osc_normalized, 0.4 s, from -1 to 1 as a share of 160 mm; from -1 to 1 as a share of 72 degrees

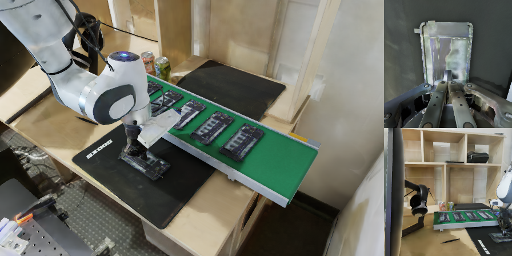R 459 -11 24, 0 0 -100, 100 -1 0, 0. Camera 102 -468 646, 60 44 -67, 59 -81 -1

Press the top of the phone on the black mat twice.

[0.001, 0.000, 0.003, 0.000, 0.000, 0.000, 0.99]
